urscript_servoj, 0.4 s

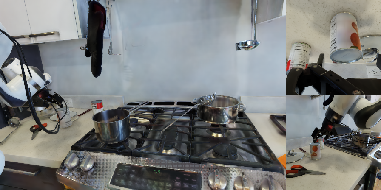R joints 18 -4 26 -136 -49 166 63, 436 -440 143, 26 -56 -78, 91 42 0, 88. Camera -563 1 428, 61 -75 -26, -79 -61 -8
servoj([0.3110, -0.0636, 0.4472, -2.3669, -0.8549, 2.8965, 1.0927])
rq_move(0)

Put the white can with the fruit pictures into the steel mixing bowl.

servoj([0.2987, -0.0362, 0.4580, -2.3441, -0.8536, 2.8886, 1.0903])
rq_move(1)
